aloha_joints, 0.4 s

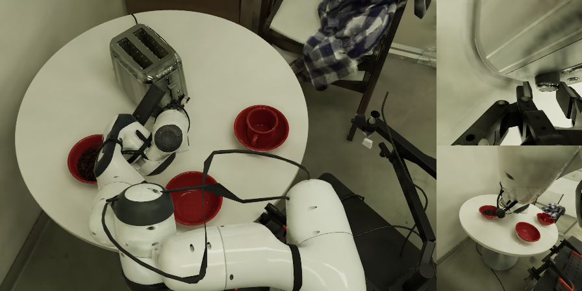R joints 56 84 -56 -106 134 171 81, 642 -155 46, 57 -49 -66, 2 -80 60, 34. Camera -110 361 1295, 39 -35 -85, -68 -73 -1
[0.986, 1.469, -0.974, -1.849, 2.336, 2.982, 1.414, 0.39]

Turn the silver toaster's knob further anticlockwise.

[0.975, 1.463, -0.977, -1.847, 2.354, 2.976, 1.372, 0.72]
